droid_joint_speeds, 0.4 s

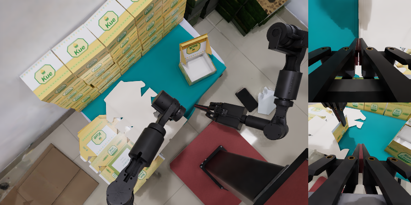R joints -46 88 -10 -98 -17 90 111, 321 -80 103, 72 31 -62, 39 -92 -1, 0. L joints 17 89 -2 -53 115 -65 -86, 444 60 61, 22 3 -98, -9 100 1, 1. Camera 378 154 1204, 9 -9 -99, -70 -72 0

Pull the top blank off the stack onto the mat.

[0.02, 0.05, 0.03, 0.03, 0.04, -0.01, -0.05, 1.00, 0.00, 0.00, 0.00, 0.00, 0.00, 0.00, 0.00, 1.00]
